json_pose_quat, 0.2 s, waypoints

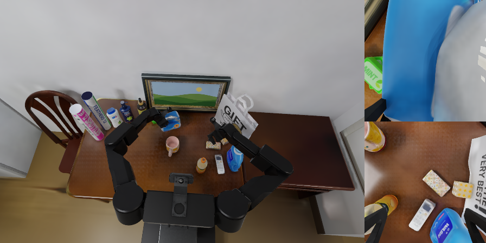R 455 -196 261, 26 22 -94, 64 -77 0, 99. L 592 154 151, 21 -27 -94, -79 -61 1, 70. Camera -87 -4 1350, 50 2 -87, 6 -100 1
{"right": {"position": [0.455, -0.196, 0.261], "rotation": [0.060, -0.925, -0.337, -0.162], "gripper": 0.099}, "left": {"position": [0.592, 0.154, 0.151], "rotation": [0.079, 0.885, -0.432, 0.156], "gripper": 0.070}}

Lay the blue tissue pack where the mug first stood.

{"right": {"rotation": [0.061, -0.926, -0.337, -0.160], "gripper": 0.100}, "left": {"position": [0.576, 0.182, 0.142], "rotation": [0.085, 0.886, -0.430, 0.153], "gripper": 0.031}}
